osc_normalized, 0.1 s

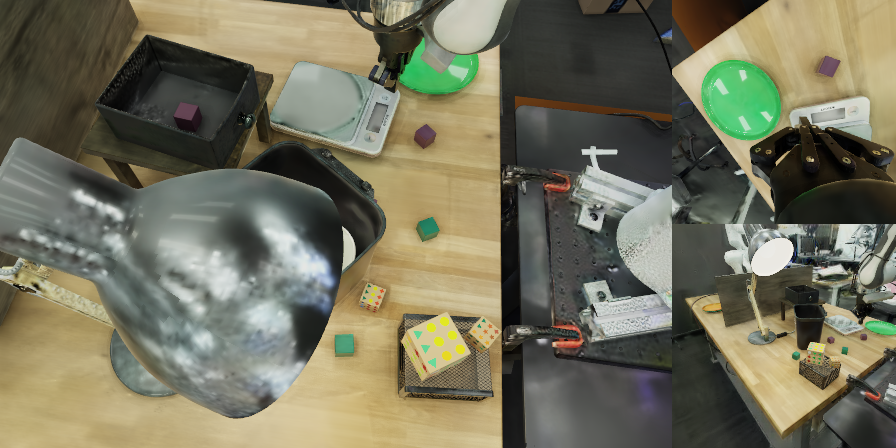R 408 -262 54, -4 -8 -100, 43 90 -9, 0. Camera 439 331 691, 4 -44 -90, -99 -13 2

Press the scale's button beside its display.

[0.003, -0.002, -0.007, 0.014, -0.002, -0.004, 0.99]
